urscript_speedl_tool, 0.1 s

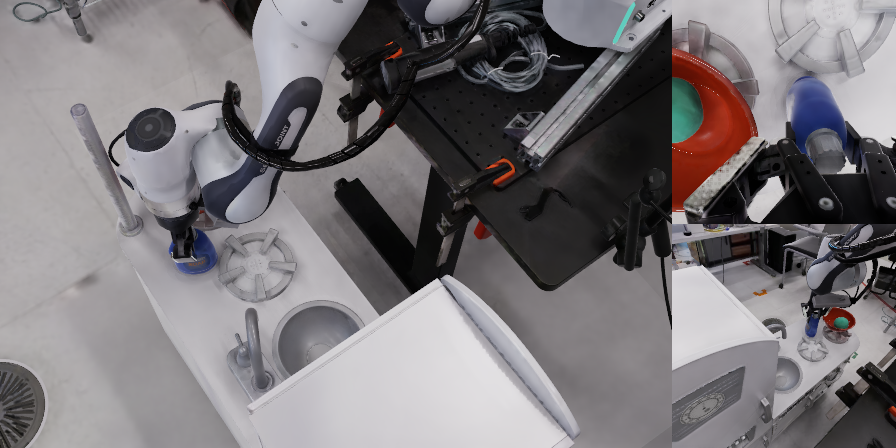R -249 1302 641, 1 100 0, 11 0 -99, 42. Camera 1381, 0 89 46, 100 0 0

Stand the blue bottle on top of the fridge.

speedl(in_tool([0.010, 0.002, -0.023, 0.00, 0.00, 0.00]), a=5)
rq_move(249)
